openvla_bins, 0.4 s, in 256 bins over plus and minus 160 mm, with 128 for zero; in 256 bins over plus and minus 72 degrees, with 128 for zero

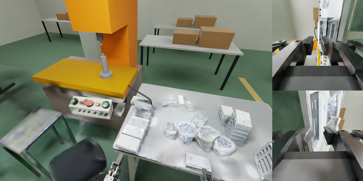R 365 458 702, 30 -12 95, 14 -98 -17, 35. L -85 377 721, 33 -57 75, 0 80 60, 20. Base. Camera 828, 0 -79 -61

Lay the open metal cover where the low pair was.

197 137 115 82 144 151 125 128 128 128 128 128 128 75 128 128 128
